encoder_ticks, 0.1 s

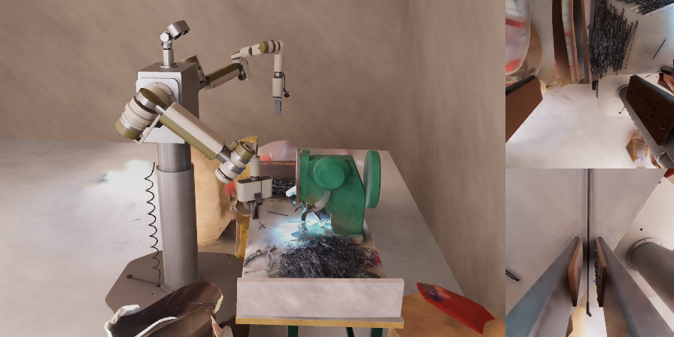R joints -38 91 -83 -128 -87 -33, 337 0 12, 0 0 -100, -87 -49 0, 10. L joints -20 33 -112 -107 102 -57, 407 381 382, 0 1 -100, 0 -100 -1, 84. Camera 522 -1837 901, -10 93 -34, 99 11 0
1614,3088,1100,589,1059,1667,10,1815,2424,772,832,3208,1398,84

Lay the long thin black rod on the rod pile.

1615,3088,1099,590,1059,1669,0,1815,2424,772,832,3208,1398,84
